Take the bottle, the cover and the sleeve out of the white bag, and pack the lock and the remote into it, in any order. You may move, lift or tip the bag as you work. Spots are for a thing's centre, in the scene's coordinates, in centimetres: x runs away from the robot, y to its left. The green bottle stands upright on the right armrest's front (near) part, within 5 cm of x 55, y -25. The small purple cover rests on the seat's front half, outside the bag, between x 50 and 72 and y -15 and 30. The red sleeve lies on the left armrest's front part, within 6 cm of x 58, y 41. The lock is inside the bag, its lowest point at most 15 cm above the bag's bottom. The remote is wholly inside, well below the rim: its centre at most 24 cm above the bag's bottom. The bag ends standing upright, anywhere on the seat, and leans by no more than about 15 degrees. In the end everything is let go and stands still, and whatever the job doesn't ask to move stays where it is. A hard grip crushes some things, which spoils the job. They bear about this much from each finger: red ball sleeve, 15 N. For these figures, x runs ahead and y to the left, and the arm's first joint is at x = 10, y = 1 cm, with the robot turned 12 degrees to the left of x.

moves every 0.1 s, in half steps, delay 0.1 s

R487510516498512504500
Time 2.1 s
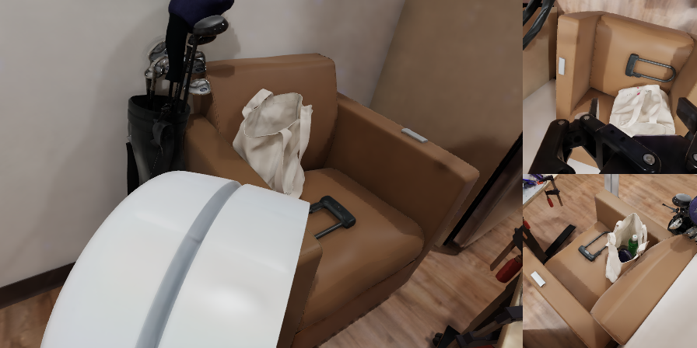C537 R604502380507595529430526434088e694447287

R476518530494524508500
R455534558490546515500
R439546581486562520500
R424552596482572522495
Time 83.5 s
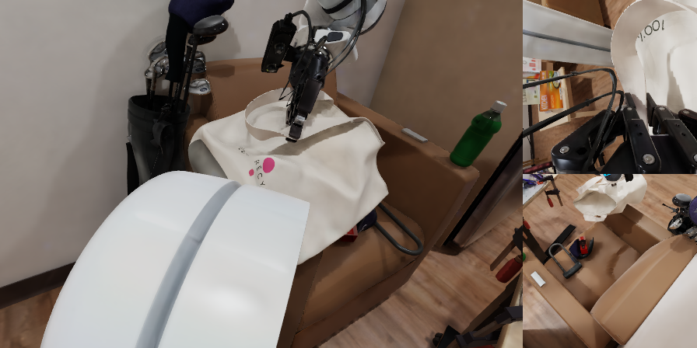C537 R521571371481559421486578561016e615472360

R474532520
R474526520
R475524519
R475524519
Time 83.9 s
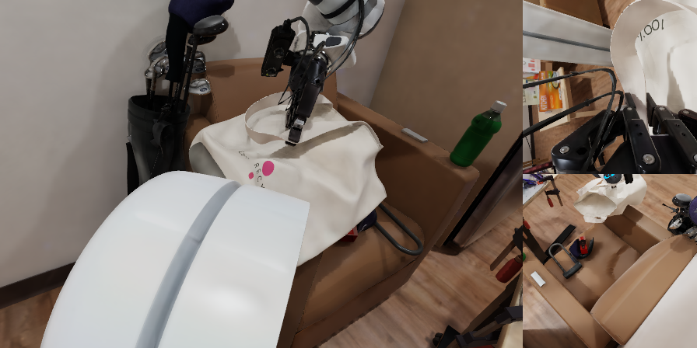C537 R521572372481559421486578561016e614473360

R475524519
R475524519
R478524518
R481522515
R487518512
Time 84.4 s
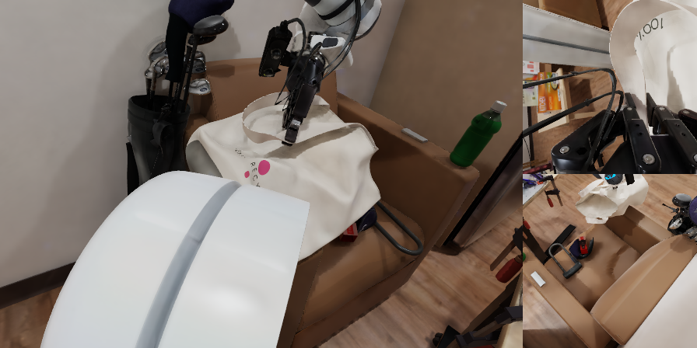C537 R518573373480559422486578562016e613475361

R494516508
R498512504
R501512503
R504510502
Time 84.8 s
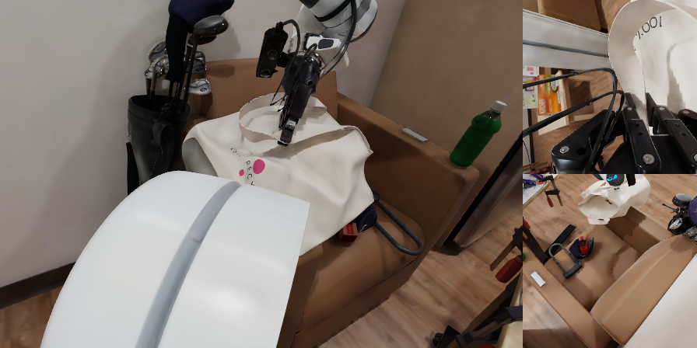C537 R517573374480559422487578562016e613477362

R504510502
R499504502
R496498500
R497498501503500499514
R497498501502500501514
R500498500502498501514
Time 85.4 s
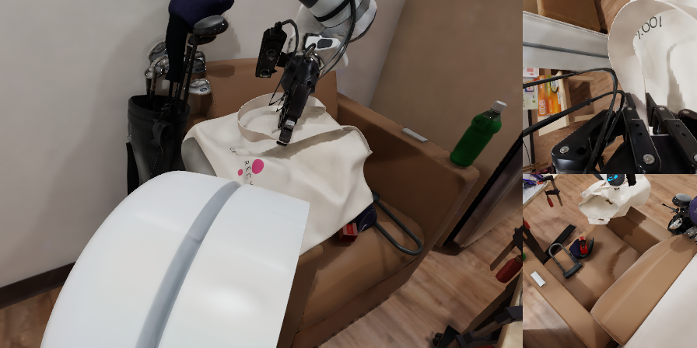C537 R516574374479559422488577562024e613477362

R503492495500498500505
R504488493
R506488492
R506488492
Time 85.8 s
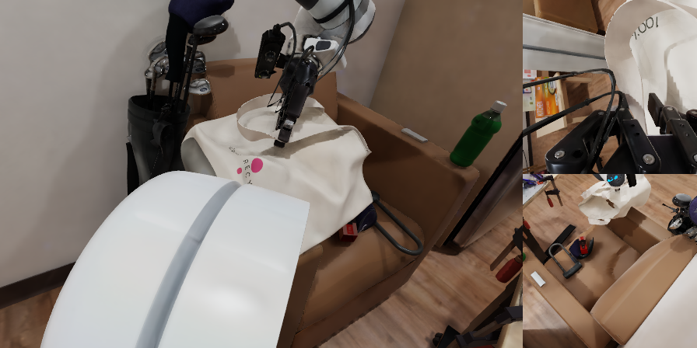C537 R516575375479560423488577563029e612478362

R506488492
R506488492
R506488492
R506488492
R512474513
R516458535
R519446555
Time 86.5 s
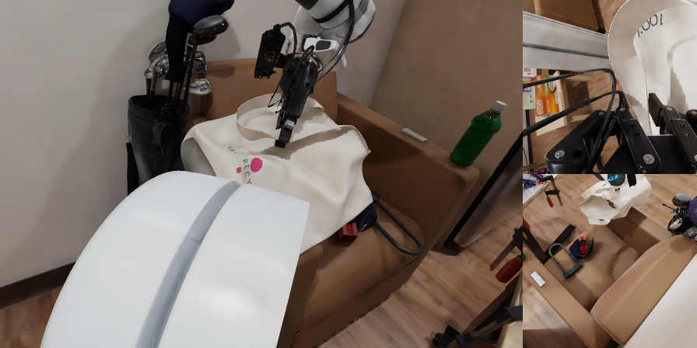C537 R517574375480560422487577563029e613477362

R521436569
R525436575
R527436574499500502500
R549428581503484508500
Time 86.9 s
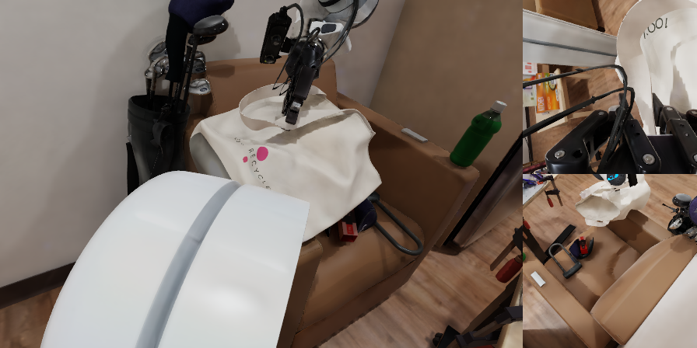C537 R520567385480560423487577563029e615477365

R568422586507468517500
R585420593511454523505
R594424597512448529505
R599442597513444531505
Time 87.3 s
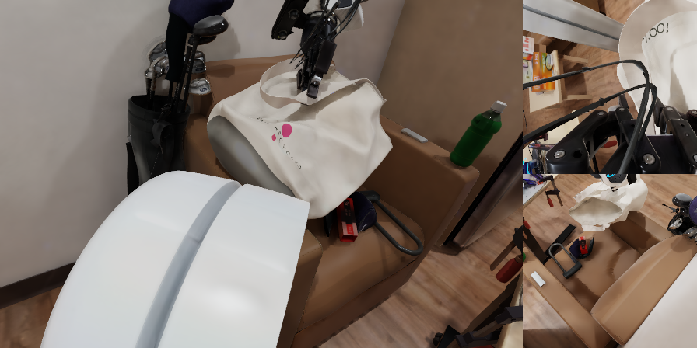C537 R533556397490564424472572564034e619477369

R599460597512442533500
R599484593514438534500
R595500591513434536500
R596512589515432537500
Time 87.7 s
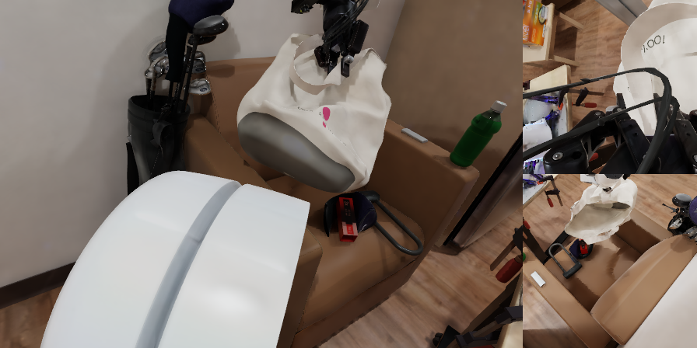C537 R550552411503570429445560557034e622479373

R599518588515432537500
R601520587515430537500
R603520588515432537500
R603518588515432537500
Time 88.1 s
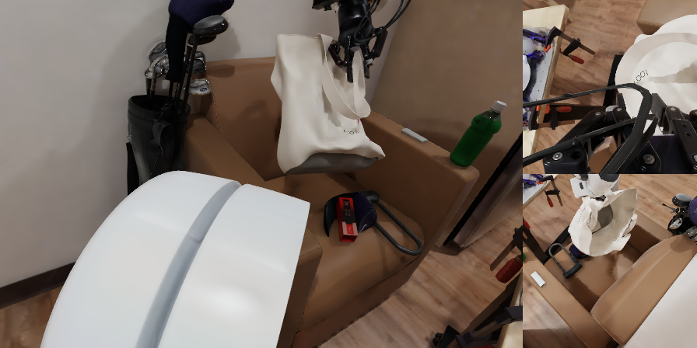C537 R566556425515578439420546538034e625479375

R605518585517432538500
R610520578517432538500
R613522573515432537500
R618526569513436536500
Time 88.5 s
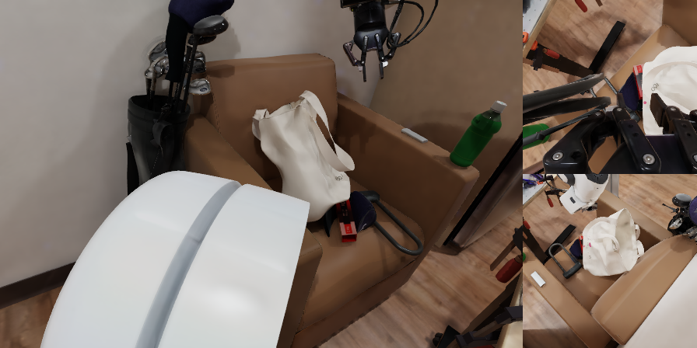C537 R581560440520586453405529513034e629474376

R619530567512440533500
R621538566510448530500
R621544566510452525500
R619548567509456522506
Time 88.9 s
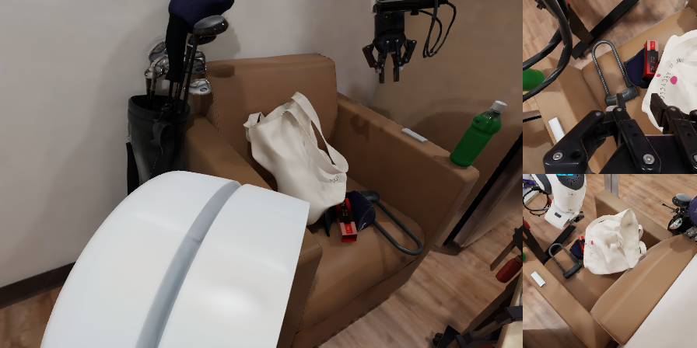C537 R598566453520592465402517489034e636469376

R616552568509458522506
R615552570509458522506
R614552571509460522500
R612556570509458522500
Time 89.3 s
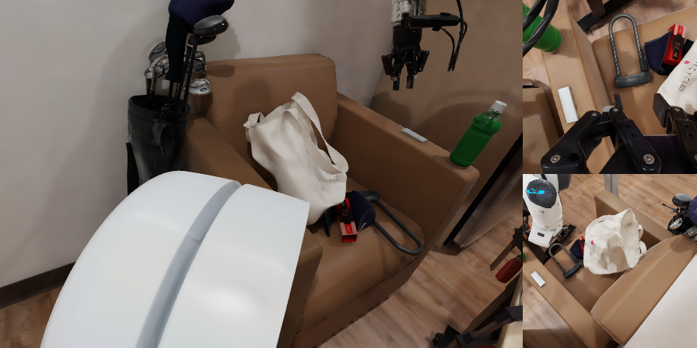C537 R616575465517595473405509471042e643468378

R610562571511458523500
R603580566509464518500
R597596560506472514500
R585614550503482508500
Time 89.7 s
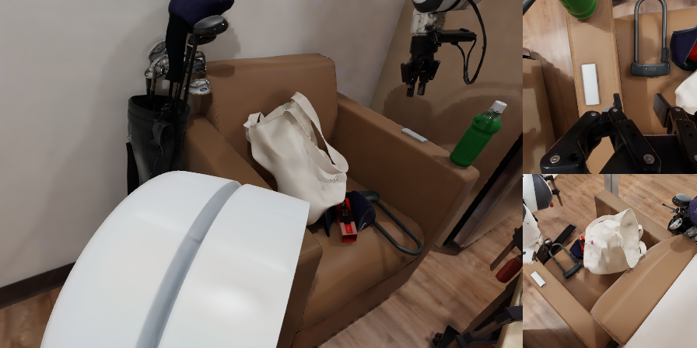C537 R633584476513597481410503456042e649470382

R577628543501488507500
R561618535500490504500
R547602535500492504500
R528564530503494504500
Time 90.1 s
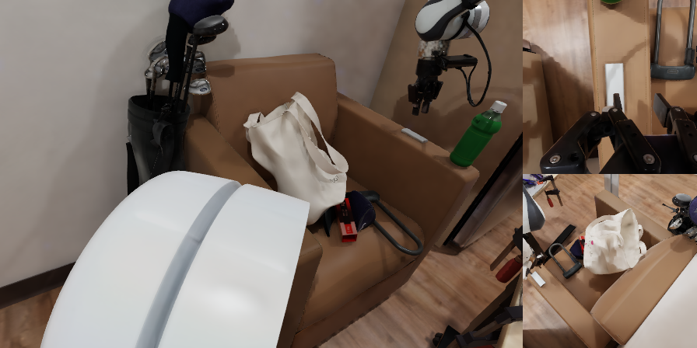C537 R644601479512597480411502454042e652477388

R511532526503494504500
R503510520503494504500
R503500517503494504500
R502500514501494503500
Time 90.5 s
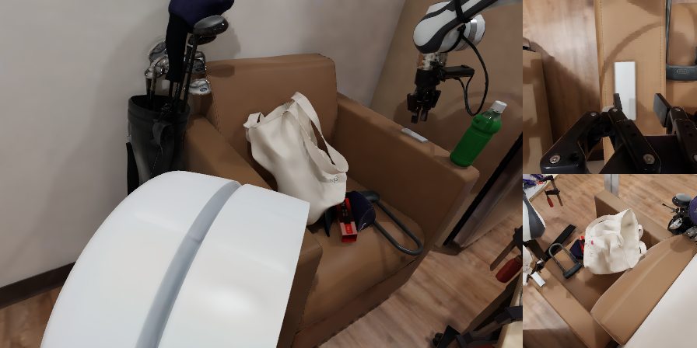C537 R645605481512597481411502454042e653481390

R504502511501494503500
R504504509
R504506506
R503506504
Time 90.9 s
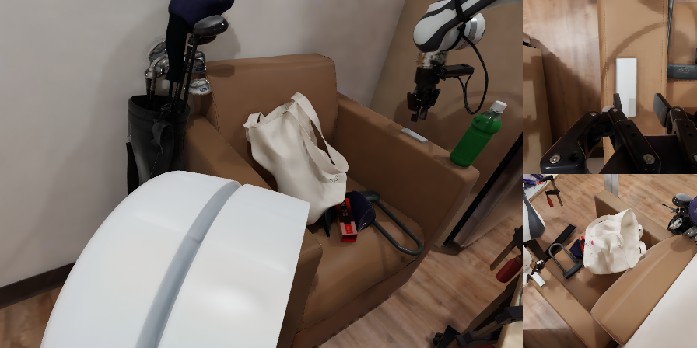C537 R645605482512598482413502451042e653481390

R501504503
hold
hold
hold
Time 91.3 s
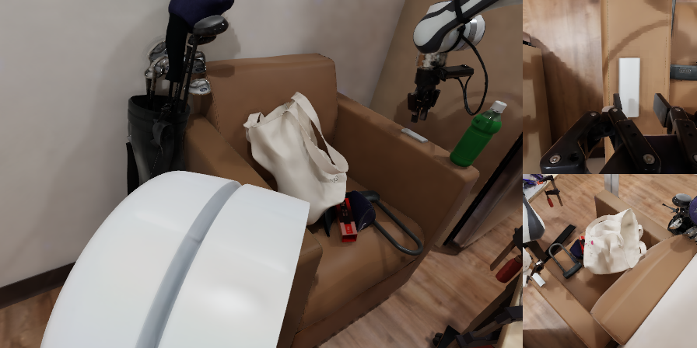C537 R646605482512598482413502451042e653482391

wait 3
R489480495
R481460493
R464424486
R451392477
R426380460495496502507
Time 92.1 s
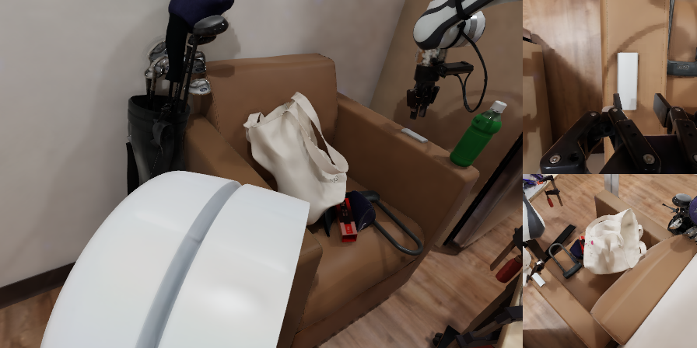C537 R643600484511598484413502450042e652479389

R409382445494492504507
R391406431492484503511
R383430421489478504506
R381448417489474504510
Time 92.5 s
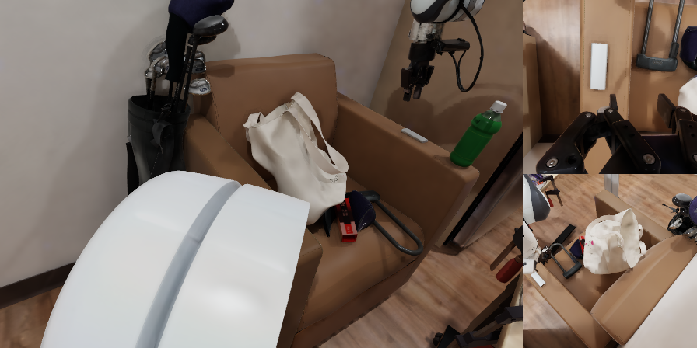C537 R626585479509598483418498443055e649473384

R383458416489470504505
R387458418489468504510
R390456422489468504505
R390456424492468503510
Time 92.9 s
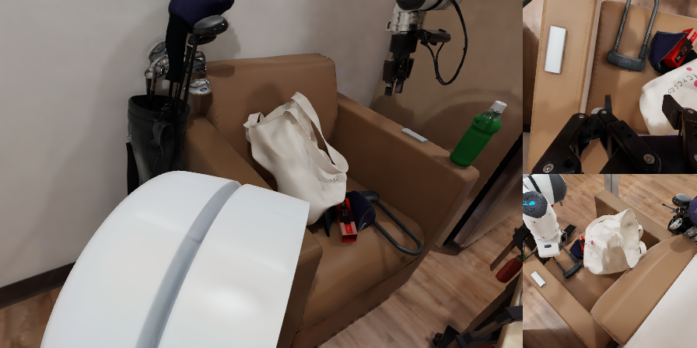C537 R606580470508598480428492432066e644470381

R390458426492466503505
R388464430492466503510
R386472433492466503505
R385484435493468501500
